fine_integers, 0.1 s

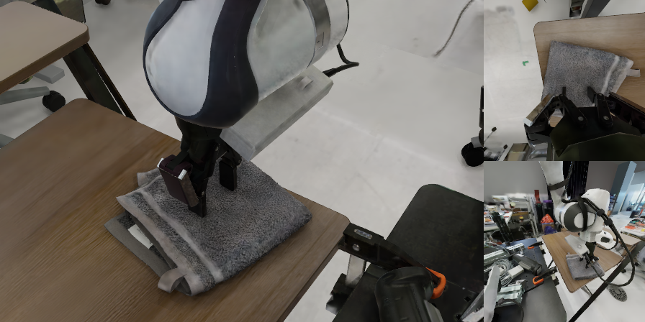R 543 -122 30, 1 -2 -100, 2 100 -2, 53. Camera 189 321 570, 44 -62 -65, -82 -58 0
54320,-12221,2984,269,31282,-306,5281

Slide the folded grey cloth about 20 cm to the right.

54107,-13206,2783,-44,31479,-4,5336
